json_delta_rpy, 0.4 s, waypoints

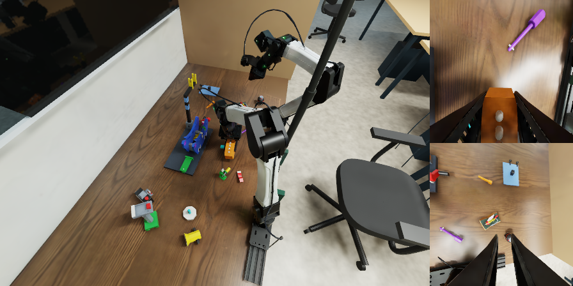R 201 -378 237, 44 -27 -86, 0 -95 30, 21. L 213 -90 62, -13 -33 -93, -98 -7 17, 41. Camera 117 508 782, 19 -59 -79, -95 -31 0

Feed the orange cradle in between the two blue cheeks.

{"right": {"position": {"x": 10.1, "y": 30.3, "z": -2.0}, "rotation": {"roll": 0.4, "pitch": -5.0, "yaw": 5.0}, "grip": 0.23}, "left": {"position": {"x": 20.4, "y": 28.2, "z": 16.1}, "rotation": {"roll": -4.3, "pitch": 15.8, "yaw": 14.1}, "grip": 0.30}}
